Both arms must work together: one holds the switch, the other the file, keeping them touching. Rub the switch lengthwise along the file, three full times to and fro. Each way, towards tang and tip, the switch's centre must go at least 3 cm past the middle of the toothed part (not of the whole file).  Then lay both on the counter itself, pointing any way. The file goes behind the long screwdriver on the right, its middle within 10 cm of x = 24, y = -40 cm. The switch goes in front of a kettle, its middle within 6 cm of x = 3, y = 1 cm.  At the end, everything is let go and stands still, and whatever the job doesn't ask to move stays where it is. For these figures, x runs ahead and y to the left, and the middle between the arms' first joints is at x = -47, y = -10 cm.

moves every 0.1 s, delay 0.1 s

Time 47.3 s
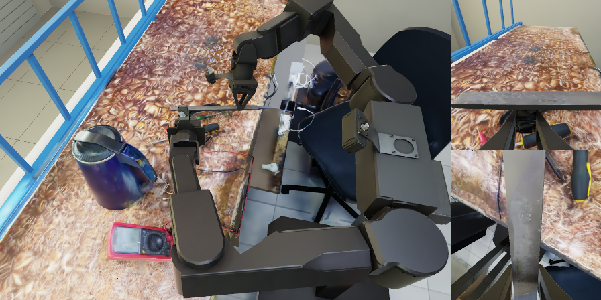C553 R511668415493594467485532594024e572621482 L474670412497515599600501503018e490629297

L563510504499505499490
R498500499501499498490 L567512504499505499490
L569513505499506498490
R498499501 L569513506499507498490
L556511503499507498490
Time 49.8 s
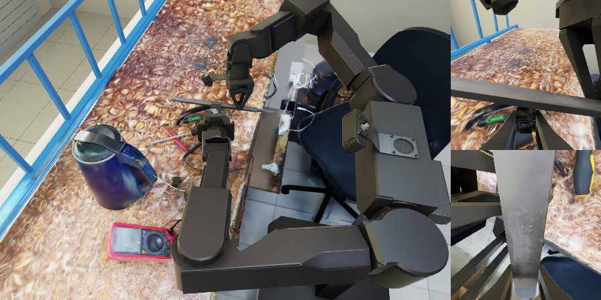C553 R511668415502595468485532594024e569620481 L494670415495514599600503505018e490629299

L546512502499507497490
R500503499 L520509498499504498490
R500504499501499498490 L507509496499504498490
R500503499 L486507493
R500504499 L466505491
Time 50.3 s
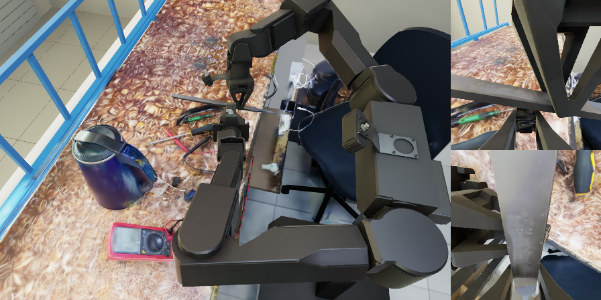C553 R511667415503595469485531594024e569618480 L504672417501514599600500499018e490631301

R500504499 L448501490
R501504500501499497490 L431498488498495502490
R501502500 L429498487498494502490
L435500488499494502490
R500500501500500498490 L452503490499495501490
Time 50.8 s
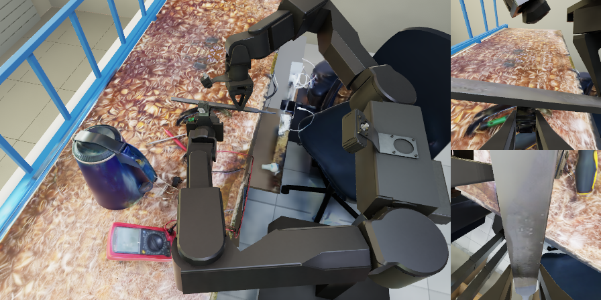C553 R511668415505595470484531594024e567618479 L486669415506514599600500494018e490629298

L464504491498495501490
R499500500500500498490 L488506493498497500490
L503507496
R500501500500499498490 L526510498
L543512499
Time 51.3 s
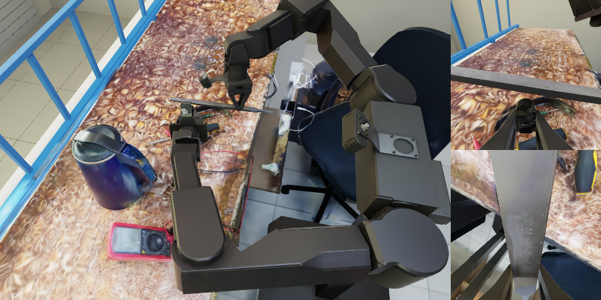C553 R511668415507595470484531594024e567617479 L476668414499514599600502501018e490629298

R500500500500500498490 L558514500499504498490
R500500500501499498490e498494497 L562516500499504498490
Re498493497 L561517500498504498490
R500499500500500498490 L562515501498505498490
R500498499 L555512503498506498490
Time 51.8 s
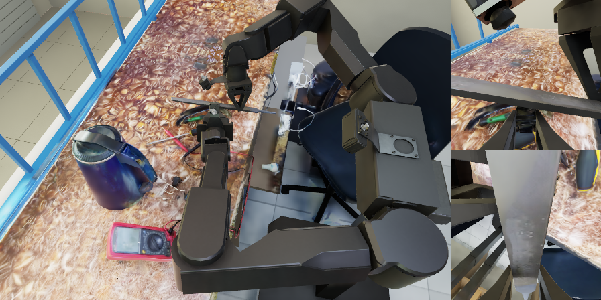C553 R511669415510595470485531594024e566617478 L494670415494514599600503505018e490630298

L548511502498507497490
R500500500 L500500500500500500490
R500500500 L500500500500500500490
L491499499501496501490
hold
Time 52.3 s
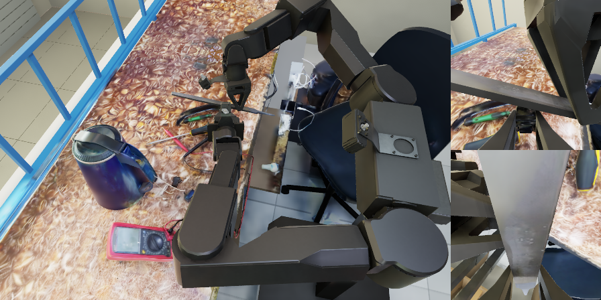C553 R511668415510595470485532594024e566616478 L499671416494514599600503506018e490630301

L502502499
L502502499
R502499507 L501505497499505499490
R502498514 L499509496498509497490
R500497530500502502490 L495514493498504498490
R499495544501504503490 L493520491
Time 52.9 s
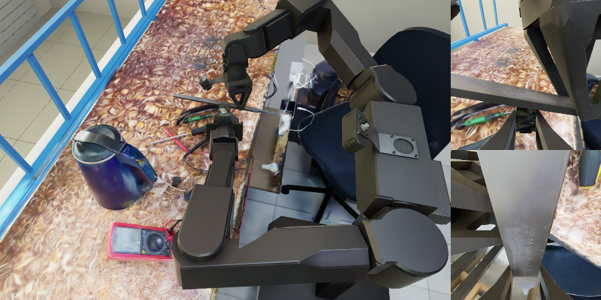C553 R512668417513595470482532593024e568616479 L500671417502514599600500498018e490631300

R498494555503505506490 L503526490
R494493558506503509490 L510531489497499499490
R494495558507503509490e533495507 L517531489496501498490
R493498560507503510490e531495506 L516531490495501498490
R493502561508502511490 L509528491495500499490
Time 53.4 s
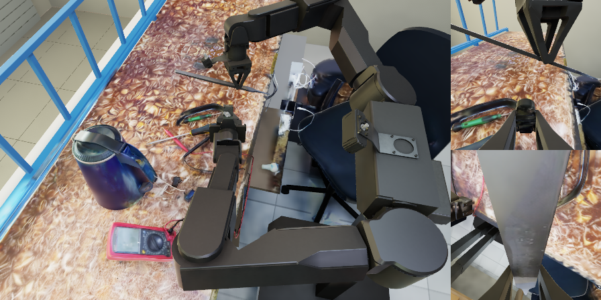C553 R510668441503598480477520595024e581617484 L503672416501510599600502499018e490633300

R493507560506503510490 L506528491494501498490
R493514556506502510490 L504527491494501499490
R492521554507501511490e518507505 L503526491494500499490
R497531545505502508490e513508504 L502526491494500499490
R501534539505502505490 L503526491494500499490
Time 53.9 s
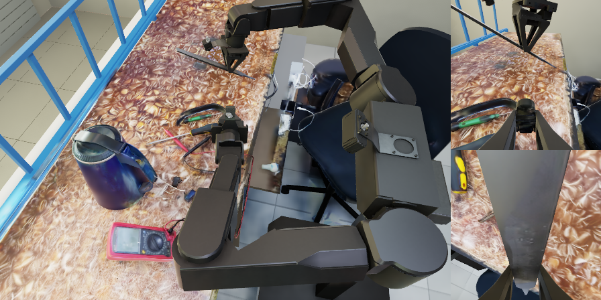C553 R505675466483598493471502596024e589620486 L504673416501510599600502499018e490634300

R500529524502502504490 L502518494496500499490
R503535514 L501509496
R506537509 L499505497
R505533507 L499504497
R505530506 L499503498
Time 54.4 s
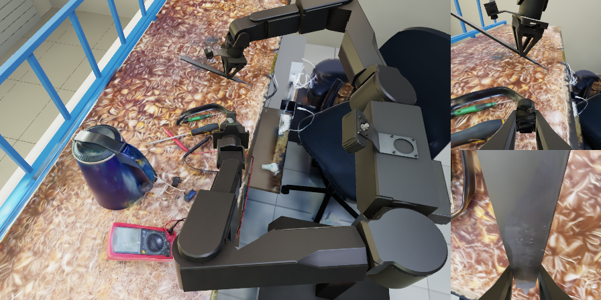C553 R503689473478597496472497596024e589623487 L505678414502514599600501498018e490635300

R505530505e499515503
R507532505e498516503
R506529503
R502518504
R501515505
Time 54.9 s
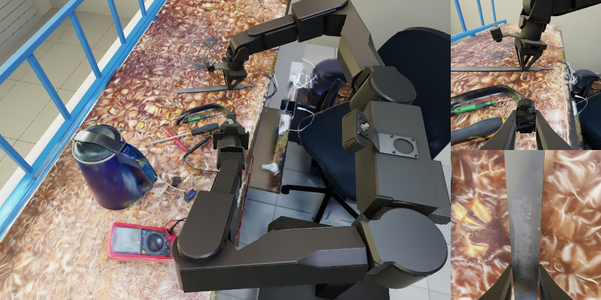C553 R504702474479598496472498596024e587628488 L505679414502514599600500498018e490635300

R503515504
R503513504
R502509503
R502507502
R502505502500500499514
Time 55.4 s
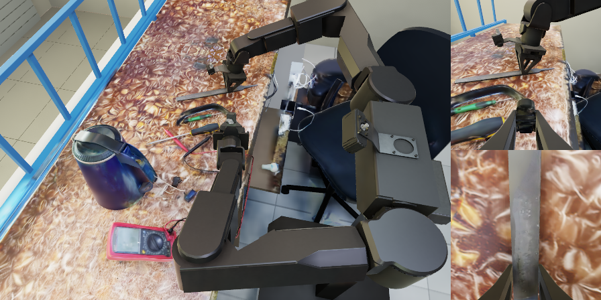C553 R504706474478597496473498596024e586629488 L505679414502514599600500498018e490635300

R502505501500500499512
R502504502501500500511
R502505501
R503504499
R502503499
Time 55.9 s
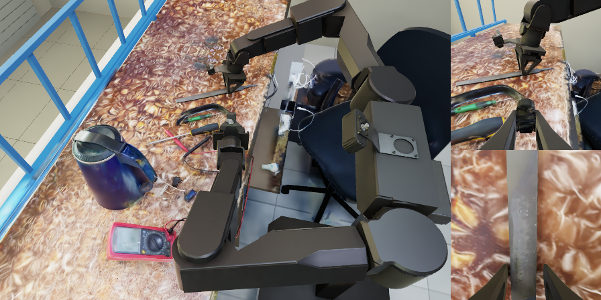C553 R504707475478597497473497596035e586629488 L505679414502514599600500498018e490635300

R502502500
R502502500
R502502500
R502502500
R502502500
R502502500
R502503500
R502503500
R502502500
R502502500
R502502500
R502502500500500499465
R502502500500500499465
R501502501500501500476
R501502501500501500476
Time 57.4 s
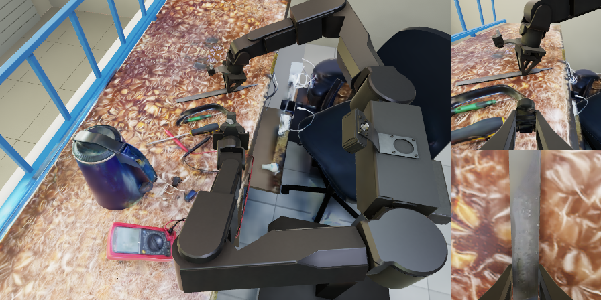C553 R504707475478597496473497596024e586629488 L505679414502515599600500498018e490635300

R502502501500500499476
R502502500
R501502500
hold
R502502500
R502494499
R502487499
R501472492
R500458486
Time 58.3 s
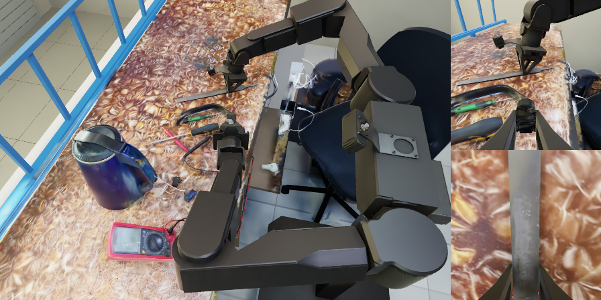C553 R505706475482598498473497596024e586629488 L505679414502515599600500498018e490635300

R497445475497500505490
R495438467495501506490
R497441459494500505490
R499447456493499504490
R500451452493499504490
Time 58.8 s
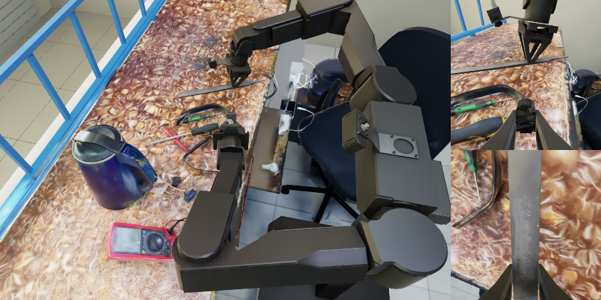C553 R509689462485598491479506598024e589625487 L505679414502515599600500498018e490635300

R499453449494499504490
R499457443494497503490
R500460442493498503490
R501465443492499503490 L501497501
R501468443492499504490 L501494502
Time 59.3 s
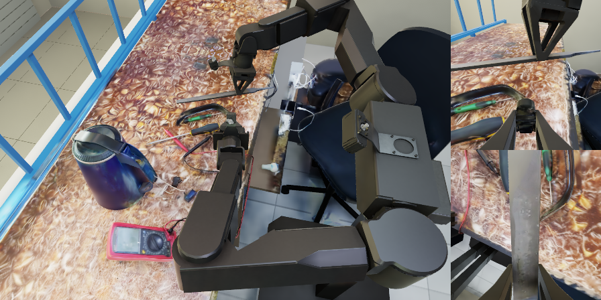C553 R511676438488597477485521597024e586620486 L505679414502515599600500498018e490635300

R500474449493498504490 L502491503
R499478454494497504490 L504487504
R498485466497498504490 L505486505
R498490473499497503490 L507482506
R499492483500498502490e489507499 L506483506
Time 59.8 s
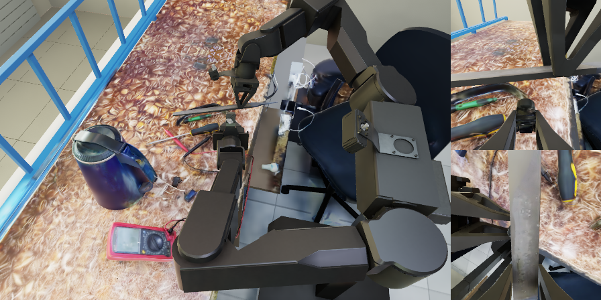C553 R512671418487594467487531594024e577617483 L504679414500517599600500500018e490634300

R498491492500498503490e494511502 L507484506
R499492494498498503490 L505485505
R499491497499499503490 L506485505503501500490
R499489497500499503490 L506485505503501500490
R500490498 L506485505503502500490
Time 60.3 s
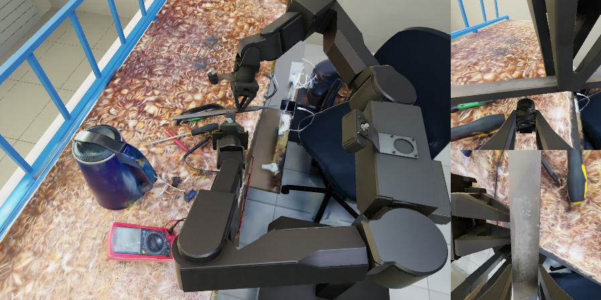C553 R511671415487594467487531594024e574620483 L504679414500517598600500500018e490634300

R499492498 L505486505503502501490
R499493499 L503488505
R499494500 L503493504
R499496500 L502496502
L501498501
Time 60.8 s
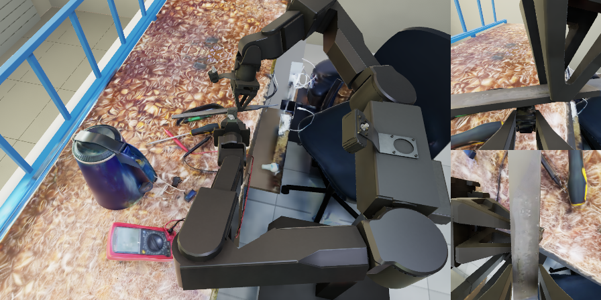C553 R511669415486593467485531594024e574620483 L505676415501515599600500499018e490633301

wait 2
L500497501
L500495501
L494496500
L488498499
Re498510502 L470500496
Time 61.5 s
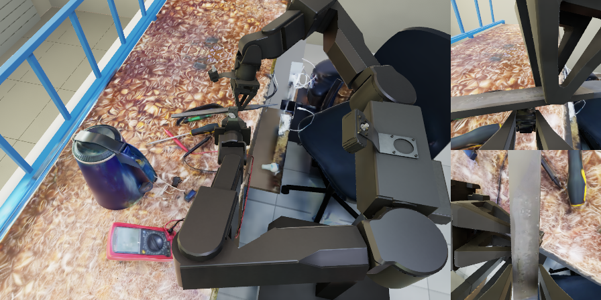C553 R511669415485593467485531594024e575620483 L506675415504515599600500496018e490632300

Re497512502 L452500494500496501490
R500505498 L437499491500494501490
R502506500 L430498489500493501490
R501503501501499498490 L432499489500493502490
R501502501 L437499489500494502490
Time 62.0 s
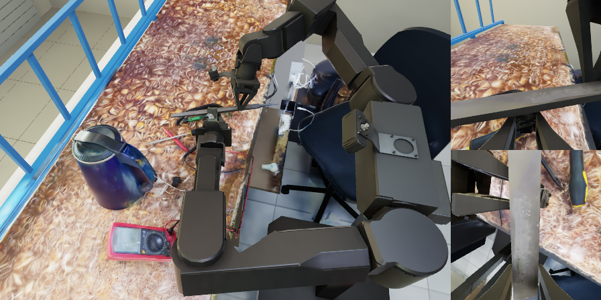C553 R511668415485593467484531594024e574621483 L492674414507515599600499493018e490631298

R500502501500500498490 L449499490500494502490
R500503500 L457500491500493502490
R499501500500499497490 L480500494500496501490
R499500500500499497490e494505499 L494501496500496500490
Re494505499 L515502498
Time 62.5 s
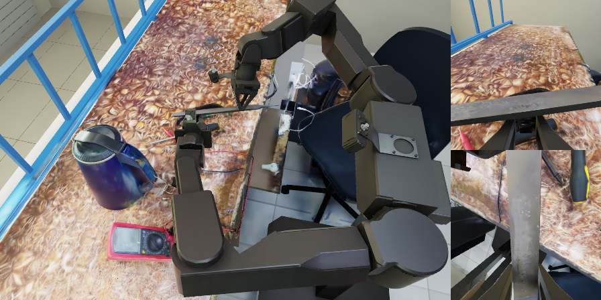C553 R512669415488594467484531594024e574622483 L479674413503515599600500497018e490631298

R499500499500499498490 L534502500
R499498500501499497490 L552502503500503499490
R499498500 L556502504
L555501505500503499490
R500499501500500498490 L554500507500504498490
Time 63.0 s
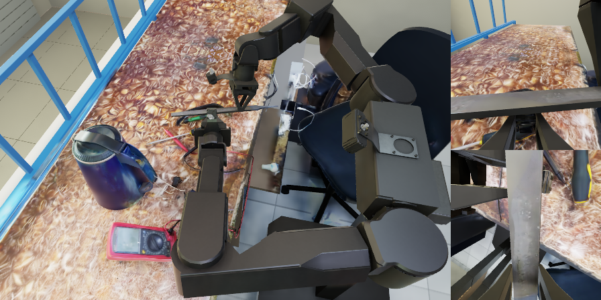C553 R511669414491594467484531594024e572623483 L493674414498515599600502502018e490631298

L543500506500504498490
L532499504501503498490
L510500501
L497500499
R500500499501499499490 L476500496
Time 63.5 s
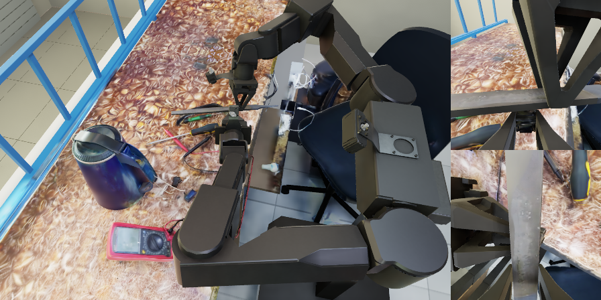C553 R512668415493594467485532594024e572623483 L507674416501516599600501498018e490631301

L456500494
R500500499501499499490 L437500491500495501490
R501500500501499498490 L424499489500493502490
R501499501 L424497489501492503490
R500499501500499498490 L430497489500493503490
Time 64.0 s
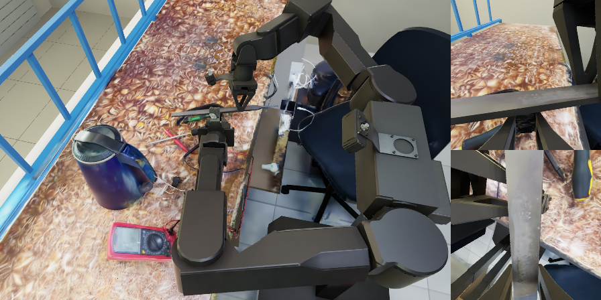C553 R512669415495595468485531594024e571622482 L493674414508515599600498493018e490631298

L446498490500494502490
R499499501500500497490 L455499491500493502490
R500499500501499497490 L479500494500495501490
L494501496500496501490
R500500500500499497490 L516501498
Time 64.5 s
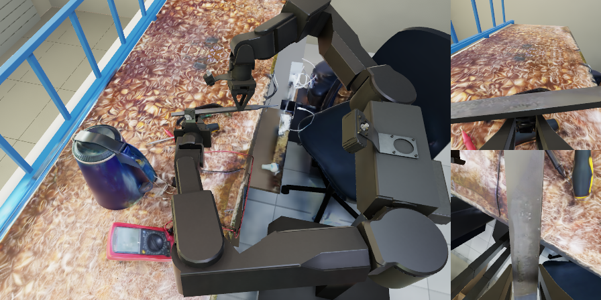C553 R512669415498595468485531594024e570622482 L478674413502515599600500498018e490631298

L534501500
R498499501501500498490e498492497 L550502502
Re498491496 L556502504
R500499500500500498490 L556501505500503499490
L554500506500504499490
